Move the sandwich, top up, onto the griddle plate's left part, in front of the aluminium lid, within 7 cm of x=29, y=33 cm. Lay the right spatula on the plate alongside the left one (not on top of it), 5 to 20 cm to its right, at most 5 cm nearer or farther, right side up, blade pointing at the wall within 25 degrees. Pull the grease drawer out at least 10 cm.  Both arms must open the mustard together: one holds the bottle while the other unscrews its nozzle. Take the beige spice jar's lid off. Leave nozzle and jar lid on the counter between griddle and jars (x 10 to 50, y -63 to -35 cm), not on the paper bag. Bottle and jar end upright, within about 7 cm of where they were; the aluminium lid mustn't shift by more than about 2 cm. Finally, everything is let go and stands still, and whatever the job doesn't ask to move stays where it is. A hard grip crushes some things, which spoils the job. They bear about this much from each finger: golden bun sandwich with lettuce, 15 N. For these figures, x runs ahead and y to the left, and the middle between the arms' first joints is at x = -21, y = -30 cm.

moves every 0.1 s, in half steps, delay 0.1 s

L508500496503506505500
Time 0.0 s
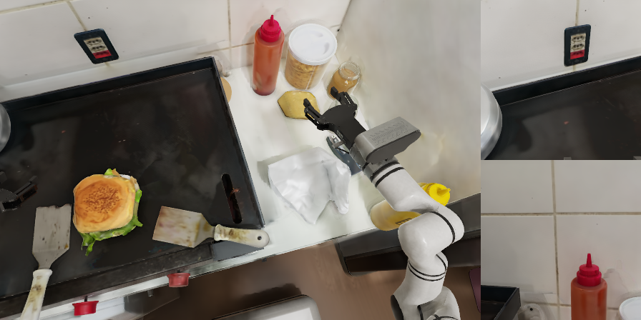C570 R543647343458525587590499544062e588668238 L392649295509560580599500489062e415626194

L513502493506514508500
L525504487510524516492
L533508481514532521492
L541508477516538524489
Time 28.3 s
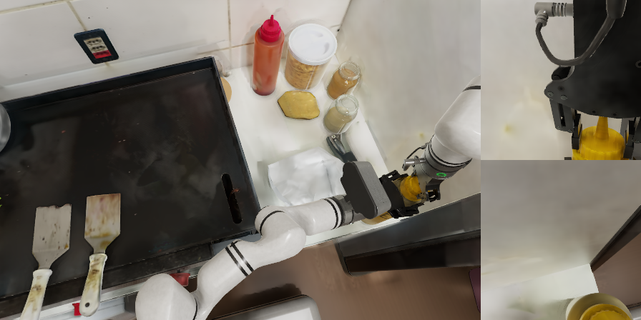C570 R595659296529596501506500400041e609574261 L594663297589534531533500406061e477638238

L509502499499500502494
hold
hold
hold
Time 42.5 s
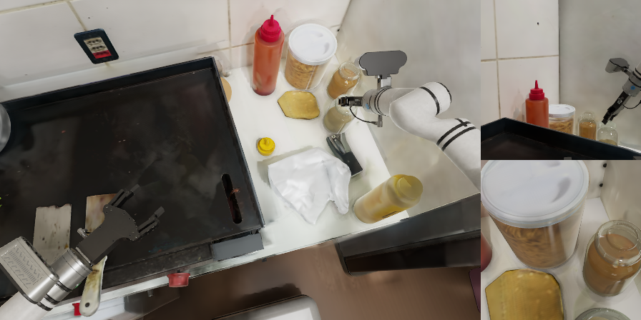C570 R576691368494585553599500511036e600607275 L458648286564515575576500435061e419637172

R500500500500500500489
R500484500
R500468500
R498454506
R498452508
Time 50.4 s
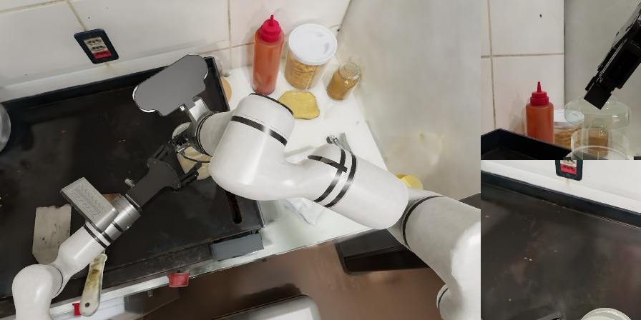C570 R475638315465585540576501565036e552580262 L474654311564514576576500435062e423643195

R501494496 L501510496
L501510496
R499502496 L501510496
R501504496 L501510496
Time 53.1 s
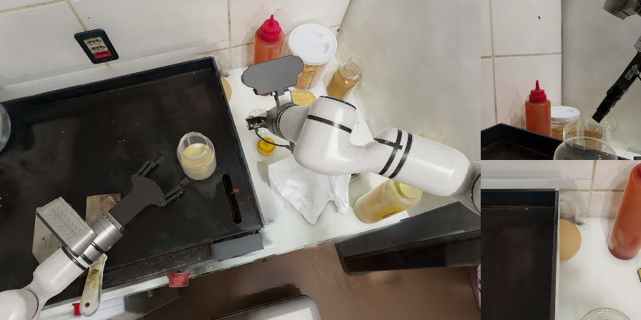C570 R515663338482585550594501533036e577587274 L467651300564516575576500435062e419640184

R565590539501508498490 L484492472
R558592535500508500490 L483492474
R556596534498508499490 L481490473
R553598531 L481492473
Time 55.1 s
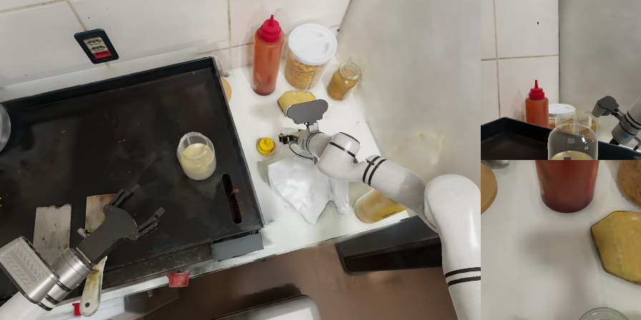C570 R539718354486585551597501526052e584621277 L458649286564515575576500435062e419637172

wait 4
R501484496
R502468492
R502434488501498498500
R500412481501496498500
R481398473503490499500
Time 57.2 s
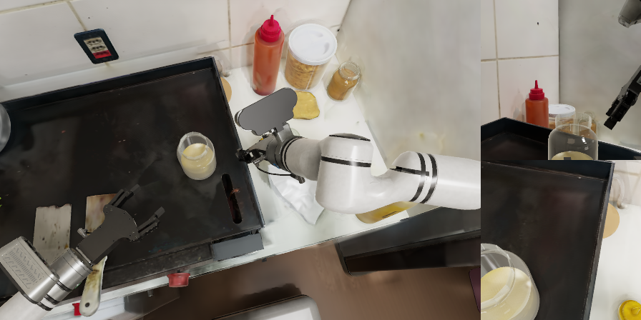C570 R504657315471585543582500557060e581583272 L458649286564515575576500435062e419637172

R413458431500482500500
R427468452500488500500
R434474471498492499500
R456486493
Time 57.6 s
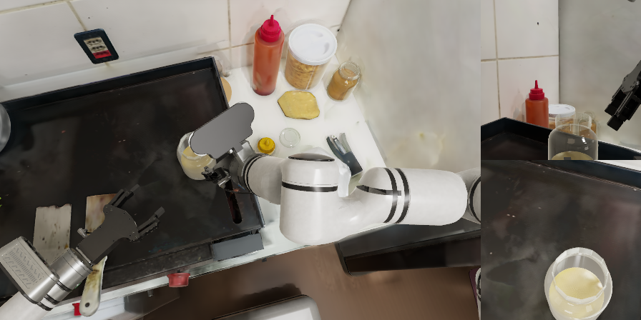C570 R488650306467586539577500564060e570581270 L458649286564515575576500435062e419637172

R467494498
R487500500
hold
hold
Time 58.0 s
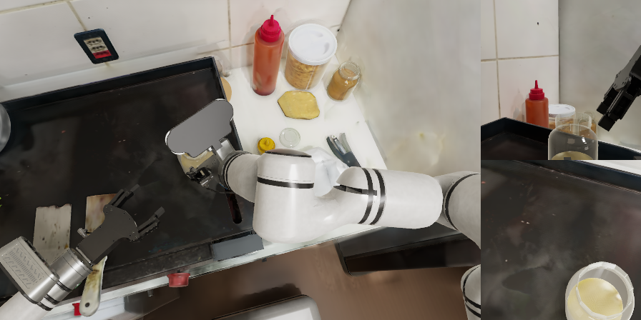C570 R484649305466586539576500565060e564581269 L458649286564515575576500435062e419637172

hold
R491506514
R479510527
R475510526
R478506523
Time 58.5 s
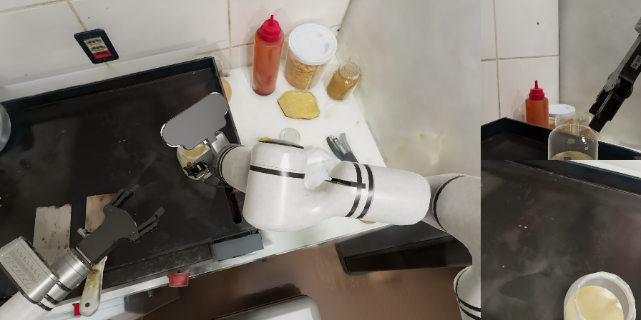C570 R481650309467586539576500565060e561583268 L458649286564515575576500435062e419637172

R481502521
R481500519
R480502517
R480502517
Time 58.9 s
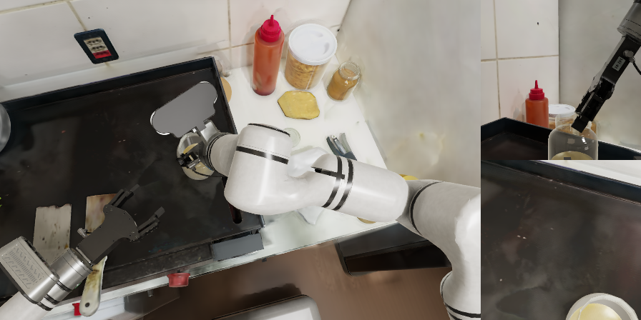C570 R477651314467586539576500565060e556585267 L458649286564515575576500435062e419637172

R489500509500500500485
R496500501500500500485
R498500499500500500487
R498500499500500500487
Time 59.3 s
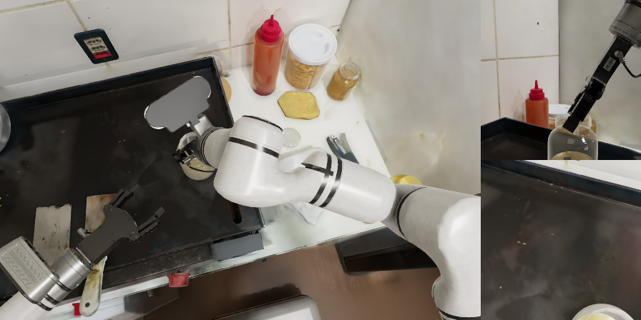C570 R476651315467586539576500565059e554586266 L458649286564515575576500435062e419637172

R498500499500500500487
R500478500
R500454500
R497438503
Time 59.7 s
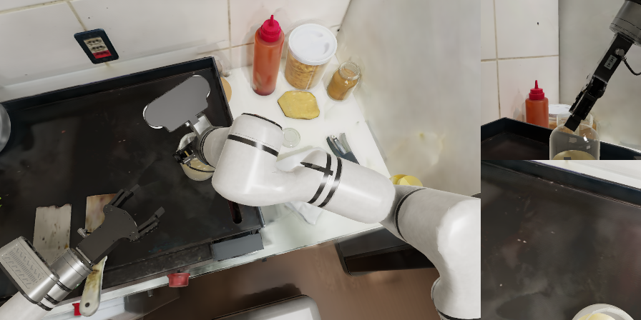C570 R476647315468587538576500565059e553585265 L458649286564515575576500435062e419637172

R497436503
R497462501
R496484501
R499496502
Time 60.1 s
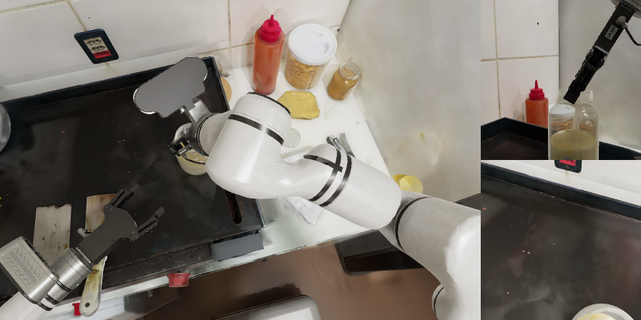C570 R476640315467586539576500565059e551582262 L458649286564515575576500435062e419637172

R499496502
R497496501
R499496504
R499496504
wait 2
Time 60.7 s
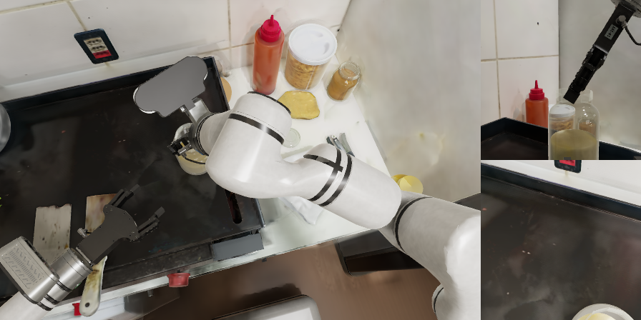C570 R476640315467586539576500565059e552581263 L458649286564515575576500435062e419637172

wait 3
R515496507500504500490
R531494514500506500490
R565488533500514500490
R593484546500520500490
R605480554501524498490
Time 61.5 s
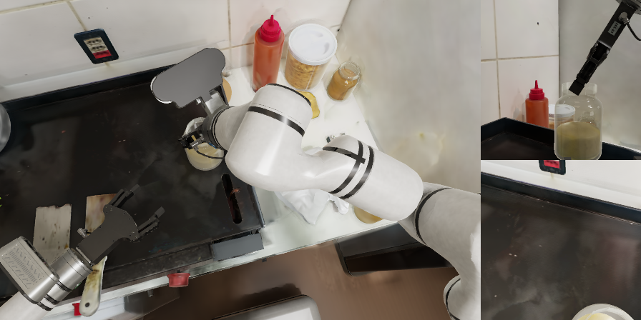C570 R487637320470586542582501558059e559580265 L458649286564515575576500435062e419637172

R605482552501524498490
R601490551500522500490
R601498551500522500490
R600514548501522498490
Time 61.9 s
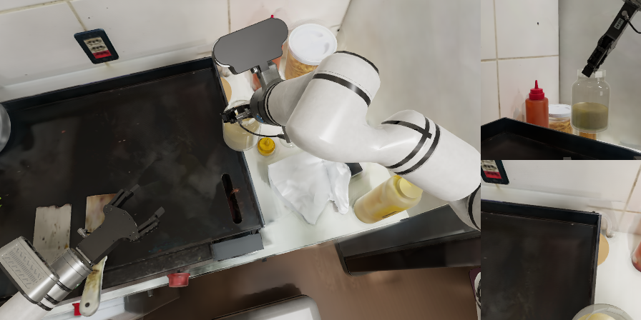C570 R507634330477586546590501544059e571578269 L458649286564515575576500435062e419637172

R594524546501518498490
R590540547500516500490
R589552549500518500490
R589564545498516499490
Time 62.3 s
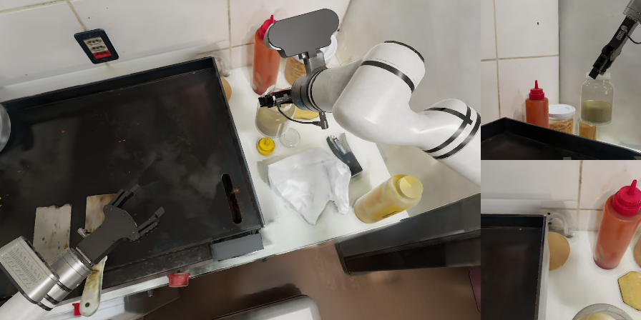C570 R524642340483585549594500533059e583580271 L458649286564515575576500435062e419637172

R585568543498516499490
R585568543498516499490
R583568543499516497490
R583570543501516498490
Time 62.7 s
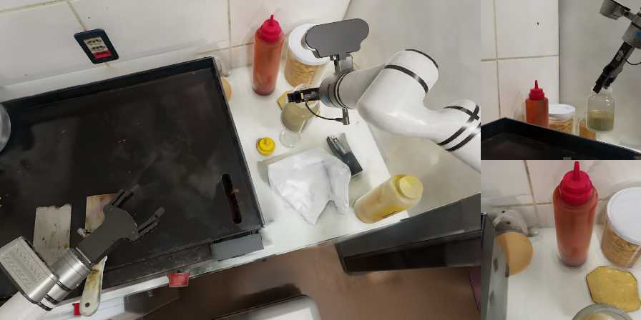C570 R541655349488586550597500522059e591586273 L458649286564515575576500435062e419637172

R581570542500516500490
R582572540498512499490
R583570543498512499490
R580572544498510499490
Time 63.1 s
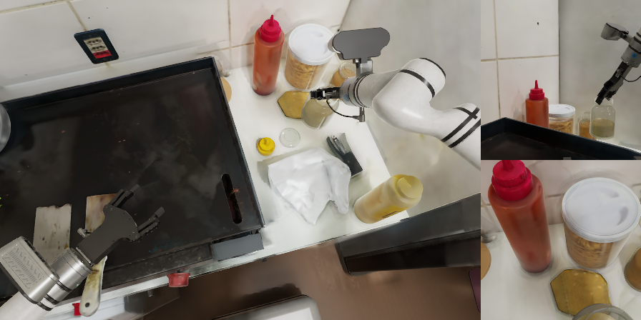C570 R557668358493585552599500513059e597594274 L458649286564515575576500435062e419637172

R579572544
R575572540
R575572540
R549570526
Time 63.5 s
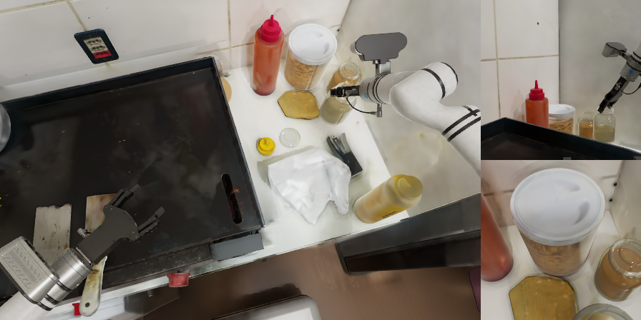C570 R573681369494585552599499513059e598603276 L458649286564515575576500435062e419637172

R524570510497504503490
R498560499
R499548497
R497532497
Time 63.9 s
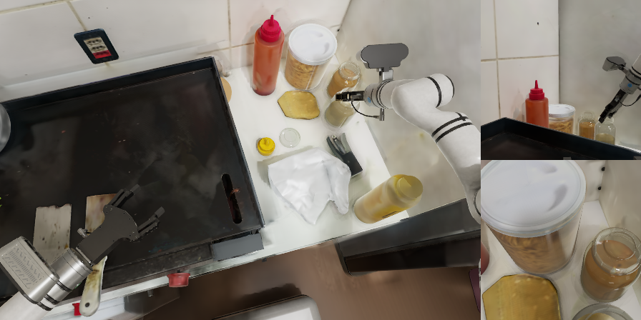C570 R576692370494586551599500511059e596611276 L458649286564515575576500435062e419637172

R499522497
R499510497500502500514
R499506497
hold
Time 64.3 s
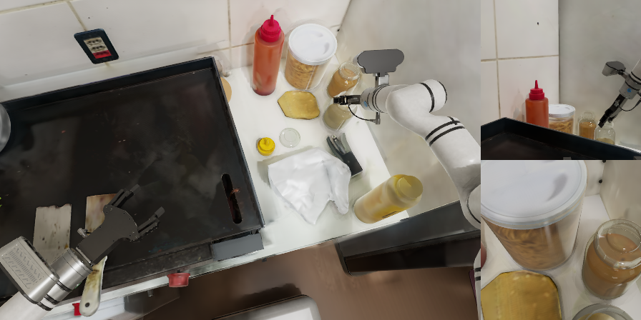C570 R576694370494585552599500511060e595613276 L458649286564515575576500435062e419637172

R501504496
R499506496
R500506494
R499506496
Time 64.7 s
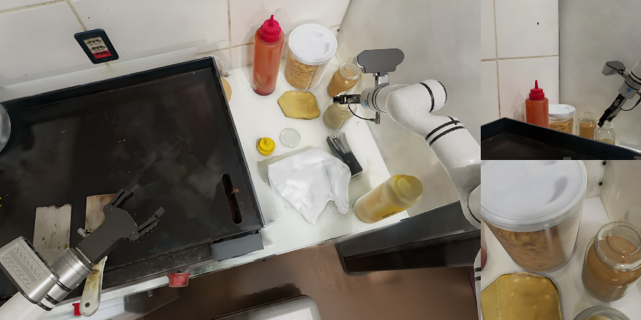C570 R576694370494585552599500511061e595613276 L458649286564515575576500435062e419637172

R501504496
hold
hold
hold
